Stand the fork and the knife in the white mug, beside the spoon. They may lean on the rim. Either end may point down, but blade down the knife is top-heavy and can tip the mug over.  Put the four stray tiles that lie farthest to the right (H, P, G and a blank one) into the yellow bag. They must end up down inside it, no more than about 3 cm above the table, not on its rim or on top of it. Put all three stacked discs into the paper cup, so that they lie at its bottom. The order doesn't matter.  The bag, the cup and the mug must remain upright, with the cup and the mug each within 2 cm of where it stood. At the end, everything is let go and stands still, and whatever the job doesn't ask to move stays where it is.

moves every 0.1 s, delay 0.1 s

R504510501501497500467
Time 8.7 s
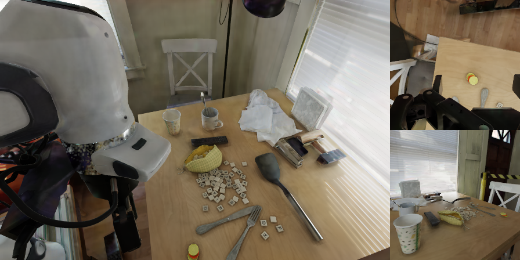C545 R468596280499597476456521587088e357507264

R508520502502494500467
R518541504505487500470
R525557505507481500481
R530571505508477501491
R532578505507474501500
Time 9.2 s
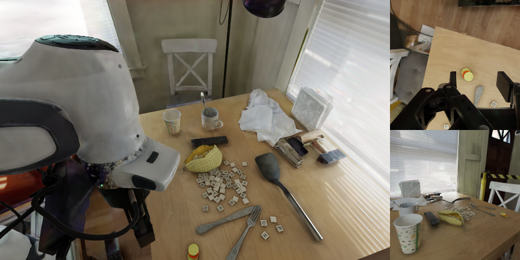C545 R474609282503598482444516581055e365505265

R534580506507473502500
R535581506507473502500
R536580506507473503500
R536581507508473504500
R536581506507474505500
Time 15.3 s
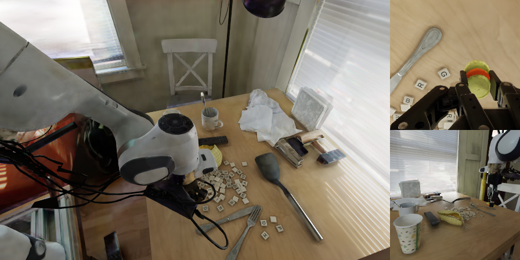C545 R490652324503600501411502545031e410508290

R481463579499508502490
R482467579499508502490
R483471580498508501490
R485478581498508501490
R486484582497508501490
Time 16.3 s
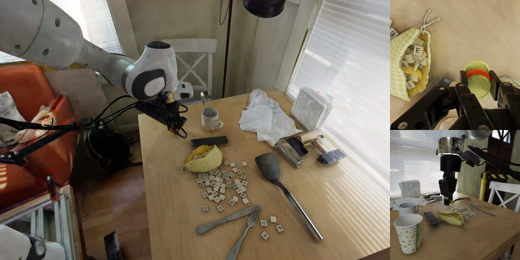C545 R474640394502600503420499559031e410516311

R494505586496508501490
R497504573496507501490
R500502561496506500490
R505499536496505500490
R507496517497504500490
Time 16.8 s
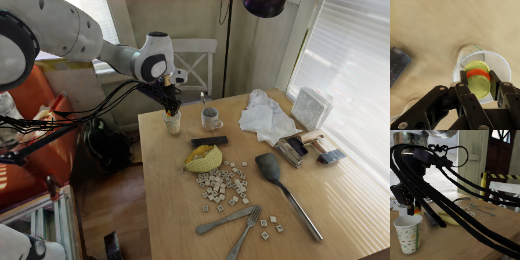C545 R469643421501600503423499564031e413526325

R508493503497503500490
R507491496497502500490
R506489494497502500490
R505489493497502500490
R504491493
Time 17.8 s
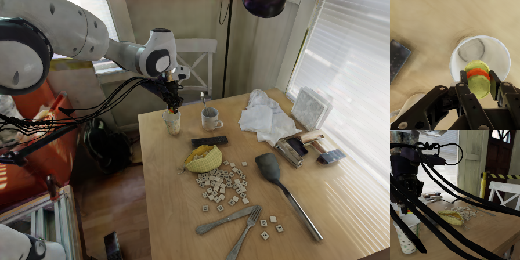C545 R471642423501600500425501567031e414530328

R497498499
R498498498
R499499498
R499500498
R499501498
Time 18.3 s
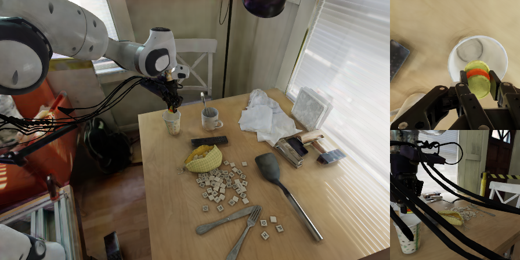C545 R471641424501600500425501566031e414530328

R499501498
R499501498
hold
hold
hold
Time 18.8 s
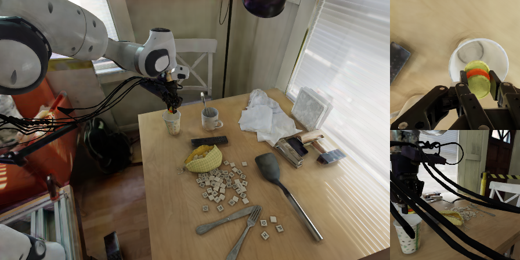C545 R471642423501600500425501566031e414529328

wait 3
R497510503
R494519504
R494526505
R496530505
R500532506
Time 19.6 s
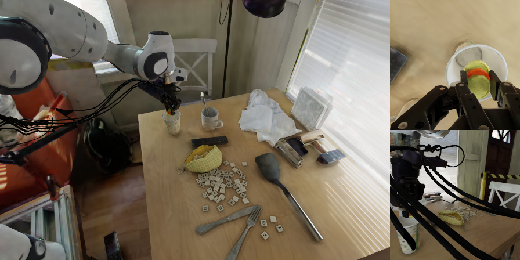C545 R468645422500600500425501566031e414530328

R502533506
R504532507
R504532507
R504524508
R504516507
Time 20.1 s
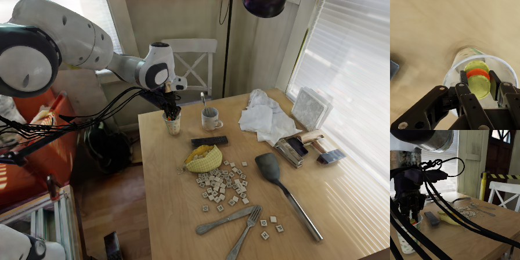C545 R468654422500600499425501566031e415533330

R504510507
R504506508
R504505508
R504506507
R504506507
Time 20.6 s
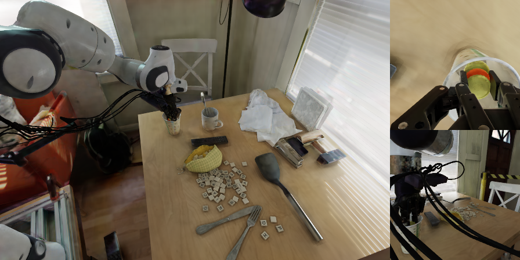C545 R468656422501600500425501566031e416534331

R503505506
R503504505
R502502504
R501500502
hold
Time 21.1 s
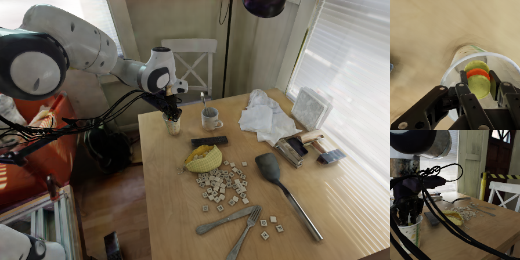C545 R469658424501600500425501566031e416535332

hold
R499499498
R500499498
R500499498
R500499498
R500499498
R500499498
R500499498
R500499498
R499499498
R499499498
R499499498
R499499498
R499499498499500500514
R499498498499500500505
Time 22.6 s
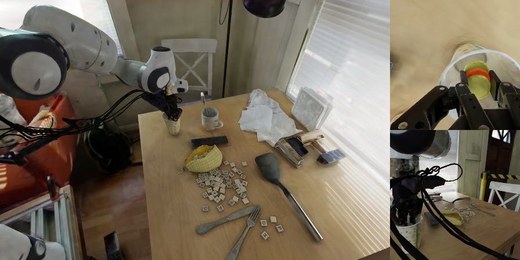C545 R469658424502600500425501566031e416536333

R499498499500500500505
R499497499
R499482499
R499467498
R499448496
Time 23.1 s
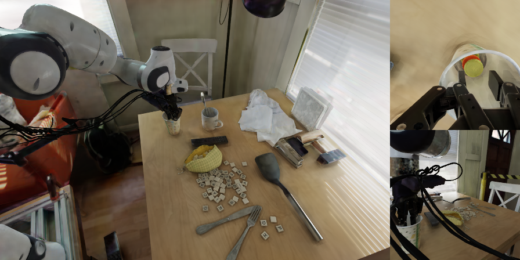C545 R469655424502600500425501566036e416534331

R499435495500500501500
R505444484499499502500
R511459475498499502500
R524482455497499504500
R534500439495498505500
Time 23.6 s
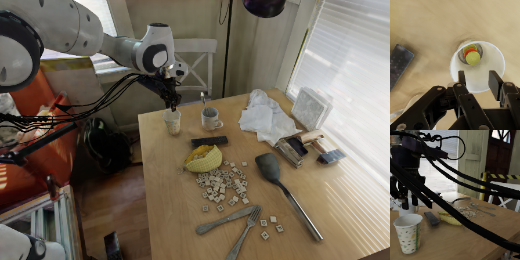C545 R471637420501600498426502567036e414527326

R540510425495497507500
R542512420495496507500
R540510419495496508500
R538509421495496508500
R537509423496496508492
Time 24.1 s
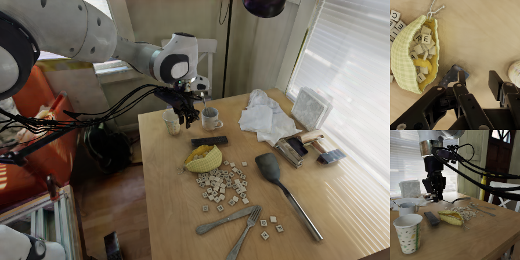C545 R490640389493599488426503567036e420525318

R537510424496496507492
R538513425496496507494
R538516426495496507500
R540520427495496507500
R542525429495496507500
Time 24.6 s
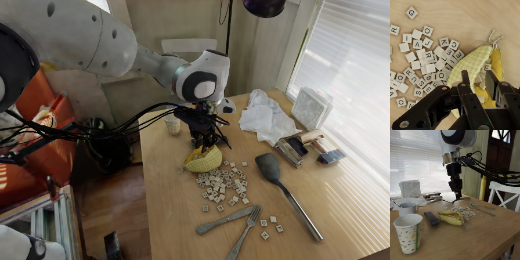C545 R505643358486597480425503566027e428526311

R545527430495496507500
R548528432495496507500
R550529433495496507500
R551529433495496507500
R552530433495496507500
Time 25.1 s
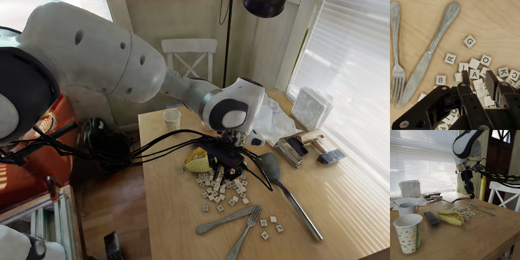C545 R519650331479594472424503565027e437531307

R553530433495496507500
R550531440496496507500
R546533446497496506500
R536540465498496505500
R527547480499496504500
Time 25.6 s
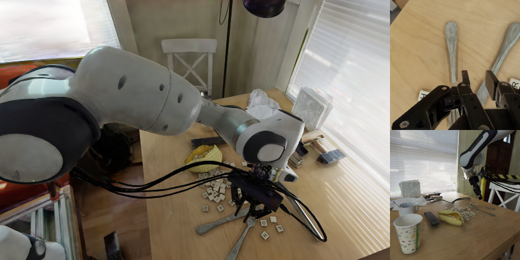C545 R535659303472589464423502564027e449545303

R518538494501496503500
R512527501501496502500
R509515504502497501500
R508507504502497501500
R507505503503497501500
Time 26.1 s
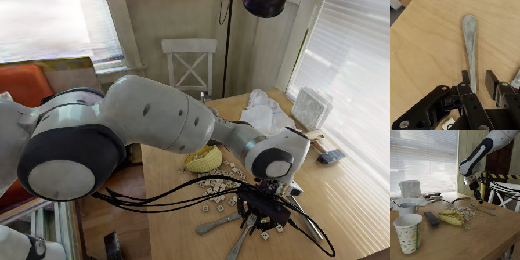C545 R538667301472588462422502563027e454554303

R506506503502497501500
R504508502502498501500
R502508501
R501506501
R500503501
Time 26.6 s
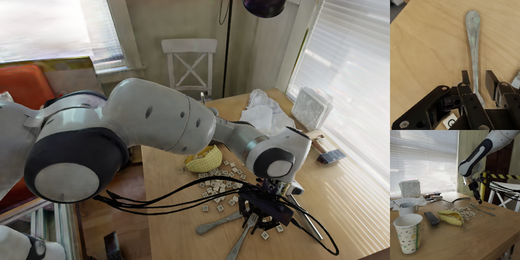C545 R540668301472588462421501561027e455556303

hold
R500498502
R499498501
R499498501
R498499500
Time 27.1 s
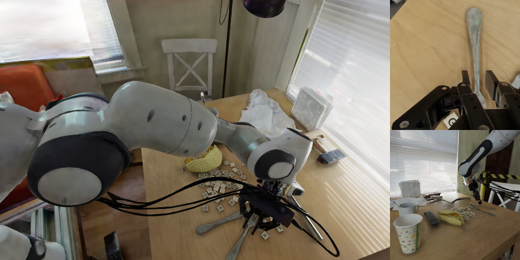C545 R540668302472588463421500561027e455556303

R498499500
R498499500
R498499500
R498499500
R498499500
R498499500
R498499500
R498499500
R498499500
R498499500
R497504500
R496510500
R496515500
R497518501500499499500
R500516502
R503513502
R506509501
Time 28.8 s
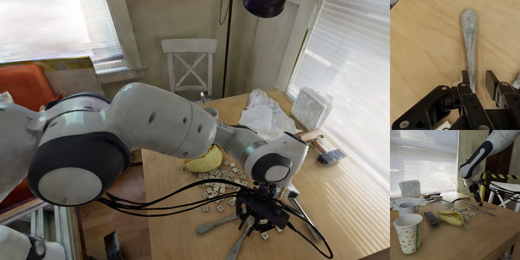C545 R537671301470588463421499561027e455556303

R507507501
R507507501
R507507501
R506506501500500498473
R504505500500500499473
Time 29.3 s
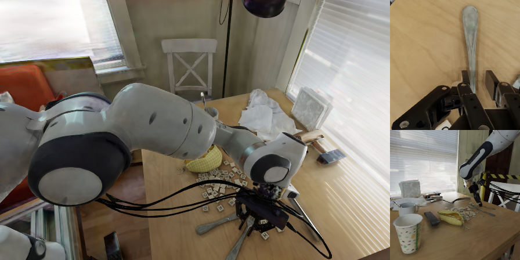C545 R538673302471588463420499560024e455556303

R503504500500500499476
R503503500499500499486
R502502499499500499493
R502502499499500499493
R502502499499500499493
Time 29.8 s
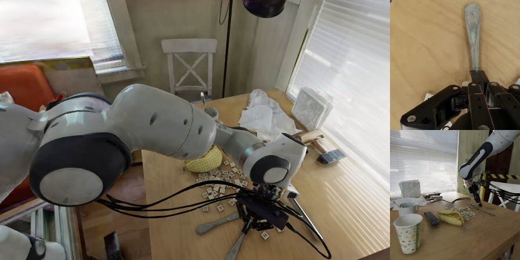C545 R538673302472589463420500561007e455557303

R502502499
R502502499
R502502499
R501502499
R501502499
R501502499
R501502499
R501502499
R501502499
R501502499
R501502499
R501502499
R501487500
R501471500
R499452512504499499493
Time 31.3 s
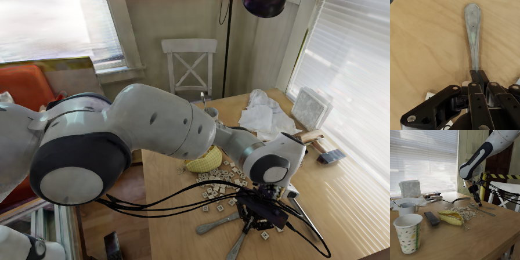C545 R539673302473589463420501561007e455556303

R496433522508499498493
R490425543514497496493
R481425560520496495493
R474431572525494495493
R470438576527493495493
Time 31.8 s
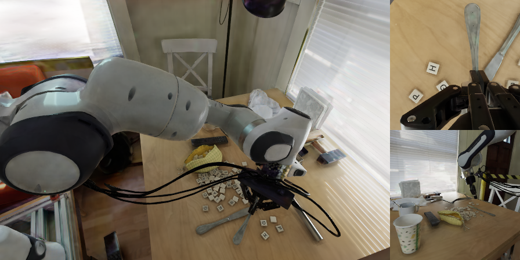C545 R543656315481594473419501559007e450546302

R469442575528492495493
R470444573528492495493
R471444572529491495493
R472444571529490495493
R473445572529489495493
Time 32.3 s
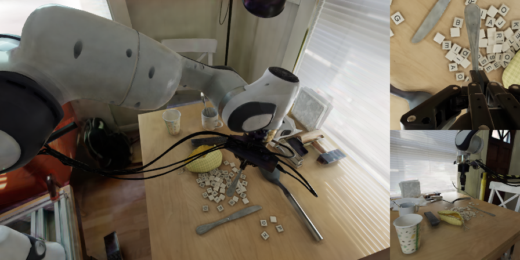C545 R538636349493599508414490550007e440531300

R474448573528489495493
R474454575529488495493
R475459577529488495493
R476466579529487495493
R477471580528486495494
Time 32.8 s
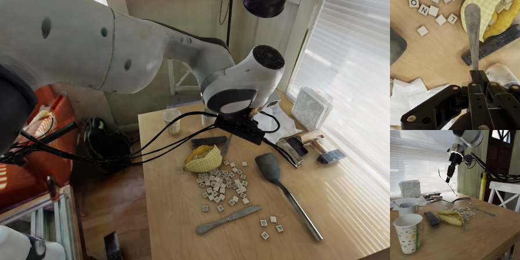C545 R533624377497592539409481536007e436526299

R479478582528486495494
R482485584529486495494
R486491586529486495494
R490494587529486495494
R495493577526487495494
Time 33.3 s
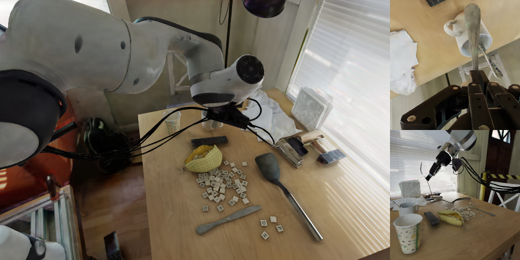C545 R524621411493573568404477514007e440531301

R498491566523489496494
R502487543517492497494
R505483525512495497494
R505480513508497497494
R503478508506497498494
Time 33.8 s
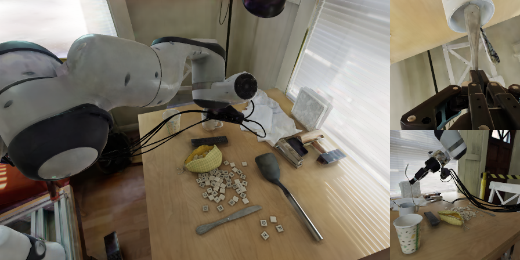C545 R523624426489562578403478504007e446541305

R501490507506497498494
R499503507505497498494
R498517506504497499494
R499526506503498499494
R501528508503498499494
